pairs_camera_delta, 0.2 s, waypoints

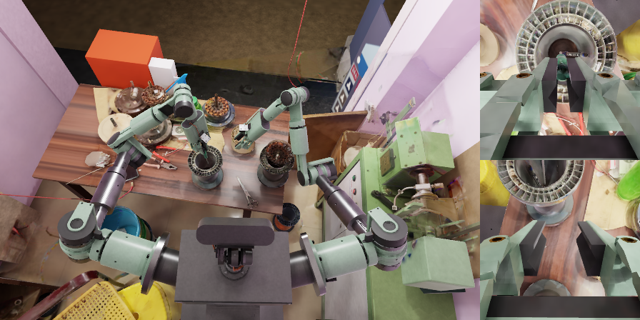R -8 -76 1264, -52 41 75, -6 -89 45, 30. L -155 -46 1249, 11 54 83, -61 70 -38, 8. Camera 1345, 2 -46 -89

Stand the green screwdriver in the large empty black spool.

R: position x=+0 y=+0 z=+1 rotation rx=+0.4 ry=+0.0 rz=+0.2 grip=+1 | L: position x=+5 y=+36 z=+60 rotation rx=-1.0 ry=+1.0 rz=-0.8 grip=-8
